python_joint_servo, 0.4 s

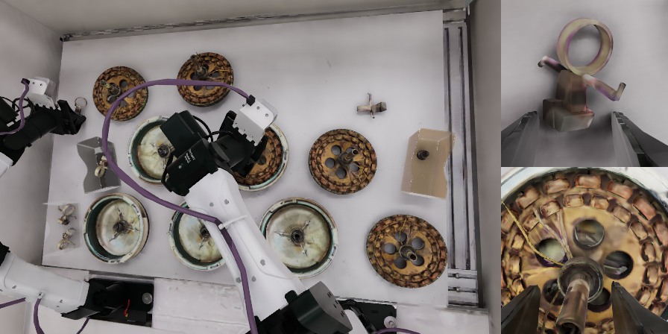R joints 37 122 106 -63 32 73, 389 -74 104, 45 -33 -83, -63 -78 -3, 45. L joints 23 126 88 -12 18 30, 507 477 23, 68 -5 -73, -19 -97 -12, 45. Camera 292 -197 698, 9 19 -98, 2 -98 -19
right.servo_j([0.653, 2.127, 1.855, -1.091, 0.559, 1.283])
right.gripper.move(0.045)
left.servo_j([0.400, 2.195, 1.543, -0.218, 0.306, 0.531])
left.gripper.move(0.045)

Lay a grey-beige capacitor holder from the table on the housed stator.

right.gripper.move(0.046)
left.servo_j([0.400, 2.199, 1.554, -0.227, 0.292, 0.541])
left.gripper.move(0.000)
